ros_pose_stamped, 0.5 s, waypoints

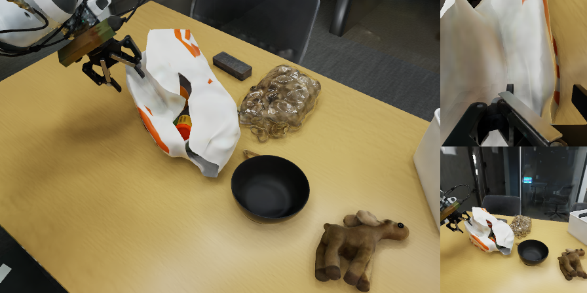R 568 190 124, 28 -40 -87, -74 49 -46, 68. Camera 138 -466 735, 51 42 -75, 65 -76 1
pose: {position: {x: 0.5678, y: 0.1896, z: 0.1238}, orientation: {x: -0.438, y: 0.862, z: -0.251, w: 0.034}}
gripper: {position: 0.0677}

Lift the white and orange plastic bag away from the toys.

pose: {position: {x: 0.5659, y: 0.1864, z: 0.1253}, orientation: {x: -0.434, y: 0.864, z: -0.252, w: 0.036}}
